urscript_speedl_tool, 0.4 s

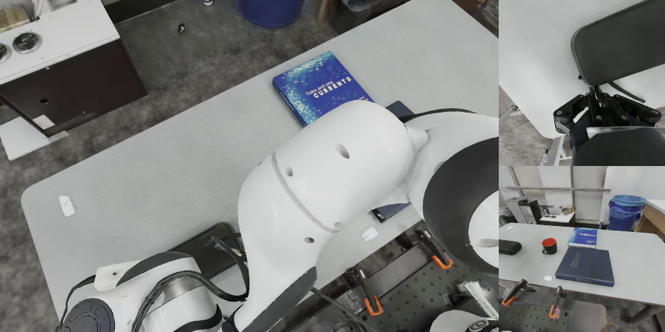R -183 742 -46, 2 100 -1, 98 -1 18, 6. Camera 768, 0 92 39, 100 0 0

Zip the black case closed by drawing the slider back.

speedl(in_tool([0.007, 0.027, -0.001, 0.00, 0.01, -0.08]), a=5)
rq_move(254)
